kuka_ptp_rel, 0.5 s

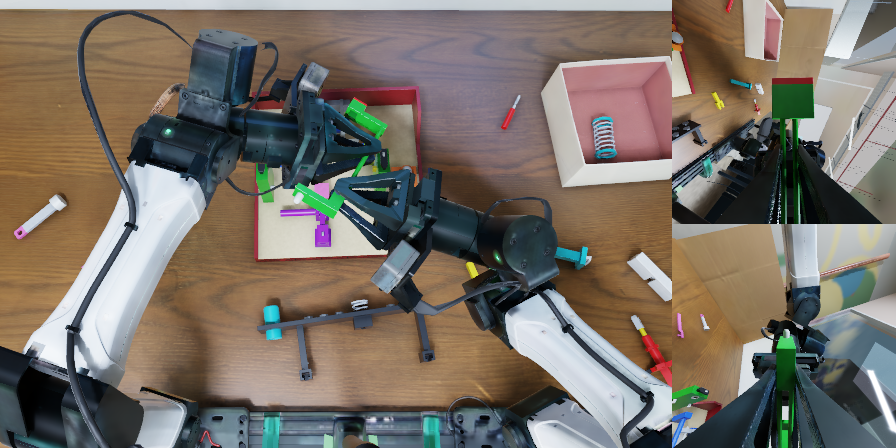R joints 28 72 32 62 -46 -58, 249 16 342, 24 94 24, 19 -29 94, 17. L joints -19 89 81 -35 65 -60, 310 -12 320, 2 -95 -30, 19 -30 94, 16. Camera 24 27 900, 32 0 -95, 0 -100 0

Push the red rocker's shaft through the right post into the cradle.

R: PTP_REL {A1 -9.58, A2 -4.30, A3 -7.44, A4 8.01, A5 -8.10, A6 6.27}
R: GRIP(29.8)
L: PTP_REL {A1 -0.01, A2 -0.05, A3 -0.04, A4 0.07, A5 -0.25, A6 -0.42}
L: GRIP(0.0)
